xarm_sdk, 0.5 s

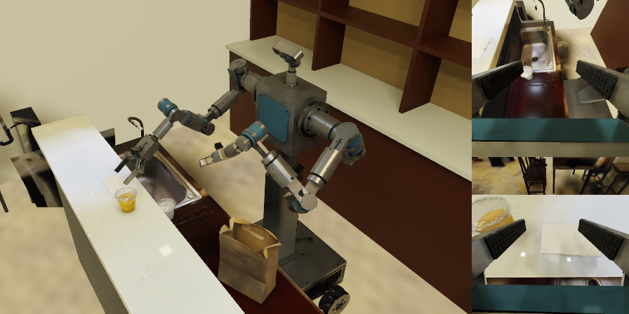R 768 -155 297, 78 -1 -62, -1 -100 1, 92. L 430 28 356, -5 -74 -67, -100 7 0, 92. Base. Camera 1170 1315 1393, -46 -68 -56, -83 56 0
right.set_servo_cartesian([768.3, -154.8, 296.5, 178.9, -51.7, 0.4])
right.set_gripper_position(834)
left.set_servo_cartesian([429.7, 27.9, 356.2, -179.7, -48.1, -94.5])
left.set_gripper_position(841)
base.move(0.0, 0.0, 0.0)

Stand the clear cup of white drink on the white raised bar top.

right.set_servo_cartesian([733.4, -161.5, 312.4, 183.4, -53.4, 1.2])
right.set_gripper_position(846)
left.set_servo_cartesian([429.8, 27.9, 356.1, -179.6, -48.1, -94.6])
